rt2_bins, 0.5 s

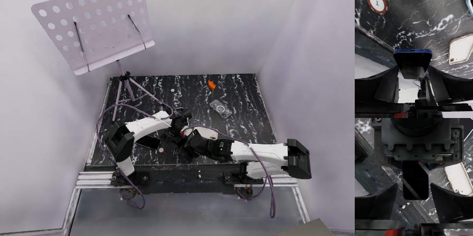R 129 -13 125, 46 59 -67, 78 -63 -2, 85. L 165 25 105, -5 -4 -100, 77 -63 -1, 72. Camera -180 25 960, 51 2 -86, 0 -100 -2

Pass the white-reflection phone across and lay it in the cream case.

0 128 127 128 127 129 128 0 128 128 128 128 128 128 91
